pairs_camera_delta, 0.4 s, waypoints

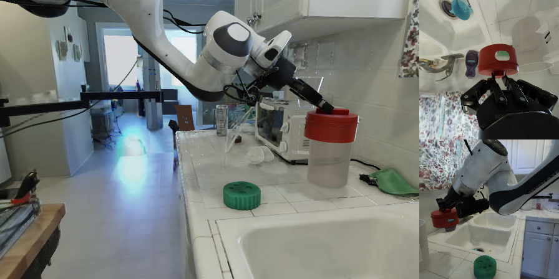R 285 -79 677, 81 59 1, 16 -23 96, 27. Camera 352, -1 -97 -26

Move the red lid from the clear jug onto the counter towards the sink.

position x=+9 y=+121 z=+30 rotation rx=+0.7 ry=+0.4 rz=-1.7 grip=-27
